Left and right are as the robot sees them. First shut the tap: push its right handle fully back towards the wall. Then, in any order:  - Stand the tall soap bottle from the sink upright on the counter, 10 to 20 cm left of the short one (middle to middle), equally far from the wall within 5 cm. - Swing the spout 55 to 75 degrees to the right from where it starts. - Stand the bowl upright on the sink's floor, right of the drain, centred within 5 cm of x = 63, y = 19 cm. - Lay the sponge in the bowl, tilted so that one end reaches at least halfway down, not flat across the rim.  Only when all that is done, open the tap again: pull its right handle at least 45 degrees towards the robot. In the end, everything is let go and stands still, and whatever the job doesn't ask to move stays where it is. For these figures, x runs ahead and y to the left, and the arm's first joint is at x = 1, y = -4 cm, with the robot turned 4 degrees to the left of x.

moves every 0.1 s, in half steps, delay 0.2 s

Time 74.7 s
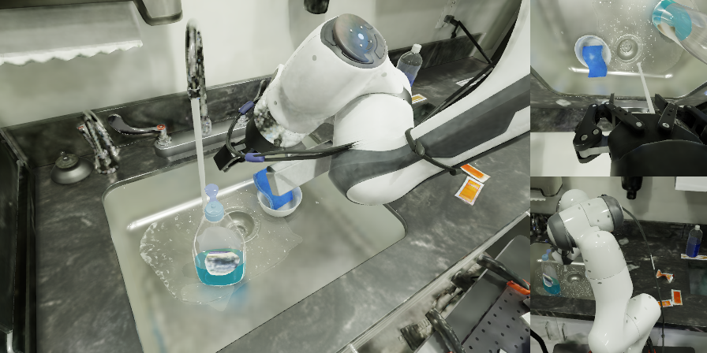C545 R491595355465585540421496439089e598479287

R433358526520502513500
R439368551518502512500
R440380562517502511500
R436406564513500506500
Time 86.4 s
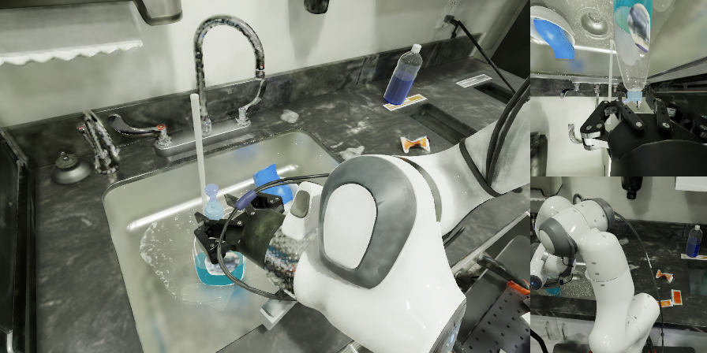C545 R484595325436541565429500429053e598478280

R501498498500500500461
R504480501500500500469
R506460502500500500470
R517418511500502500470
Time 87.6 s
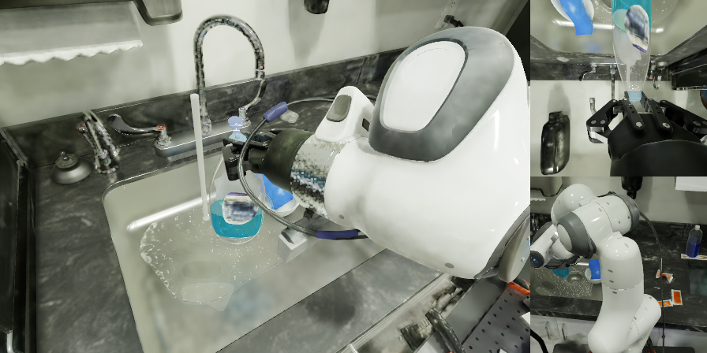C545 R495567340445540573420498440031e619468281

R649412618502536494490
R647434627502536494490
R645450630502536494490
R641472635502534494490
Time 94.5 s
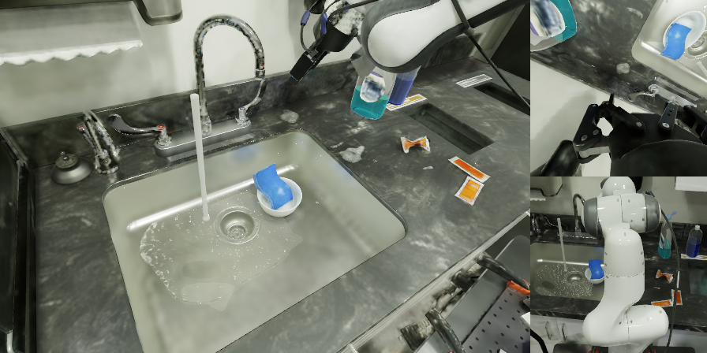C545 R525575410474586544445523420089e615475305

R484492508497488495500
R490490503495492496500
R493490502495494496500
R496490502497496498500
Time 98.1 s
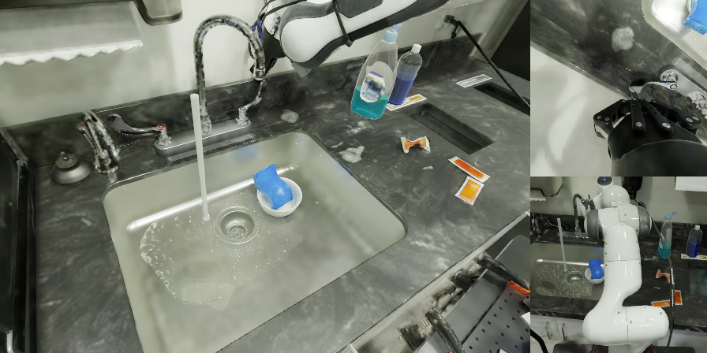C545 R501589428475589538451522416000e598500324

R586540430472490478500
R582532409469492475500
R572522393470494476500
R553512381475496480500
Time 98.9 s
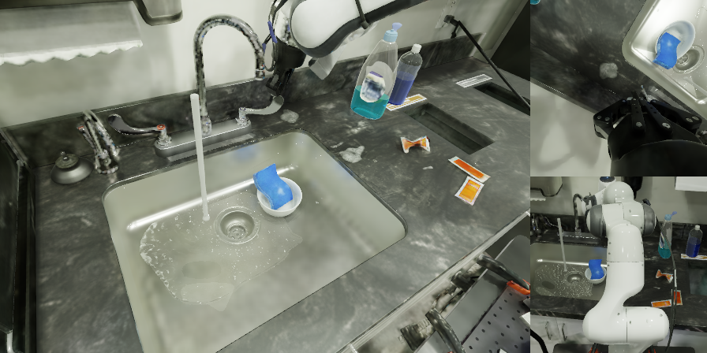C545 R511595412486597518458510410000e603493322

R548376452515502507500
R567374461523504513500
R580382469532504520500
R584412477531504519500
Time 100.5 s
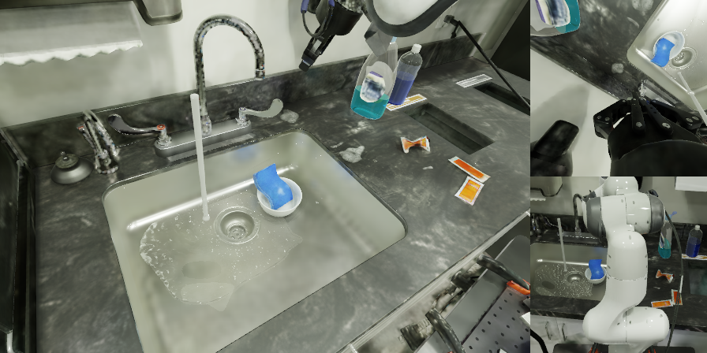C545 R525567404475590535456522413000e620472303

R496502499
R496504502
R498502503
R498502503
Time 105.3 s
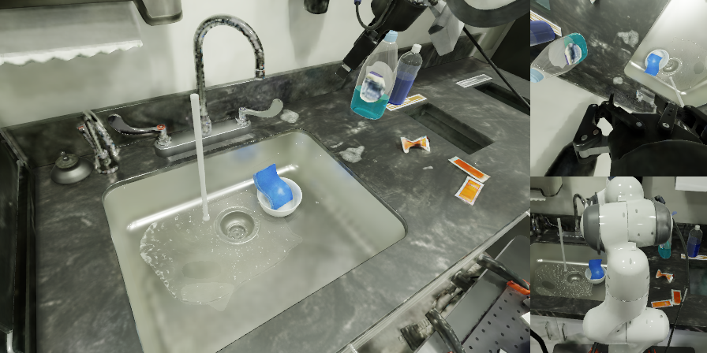C545 R545560392475590535448518416089e635465286

R498498503
R498496503
R498498503
hold
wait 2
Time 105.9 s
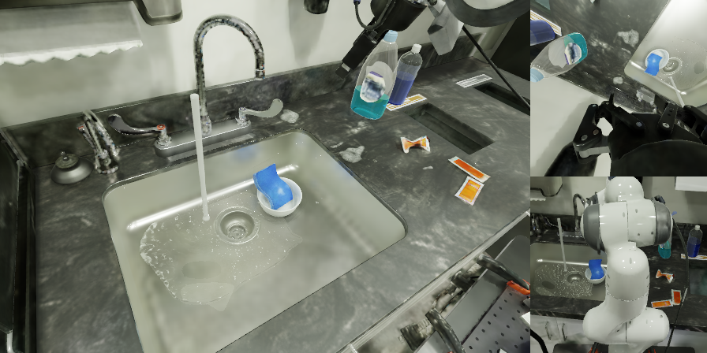C545 R544560392475590535448518416089e634465286

hold
hold
hold
hold
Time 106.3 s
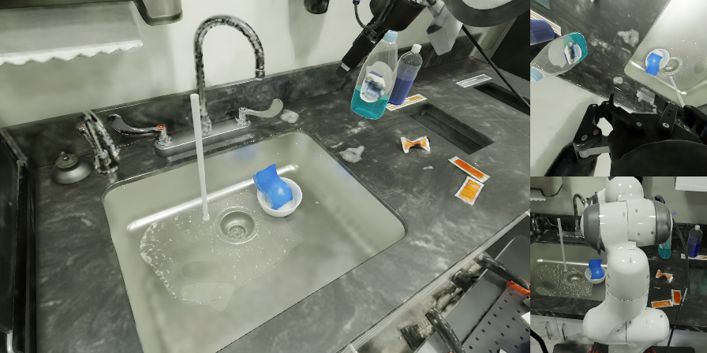C545 R544560392475590535448518416089e634465286

hold
hold
hold
hold
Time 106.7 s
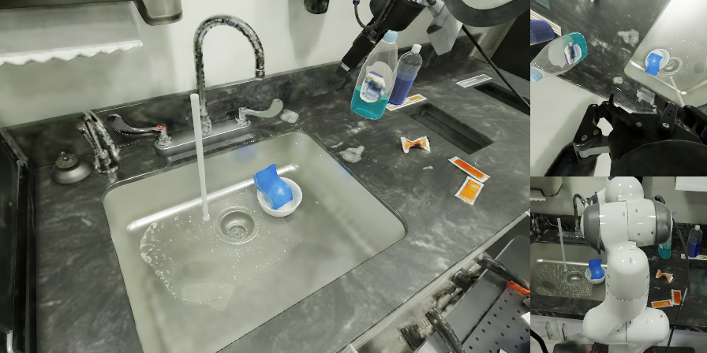C545 R544560392475590535448518416089e634465286

hold
hold
hold
hold
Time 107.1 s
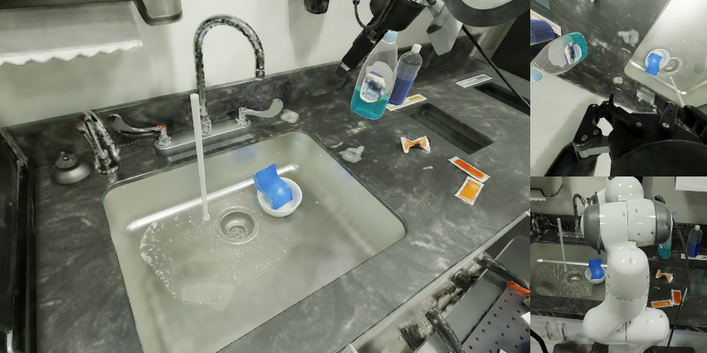C545 R544560392475590535448518416089e634465286

done
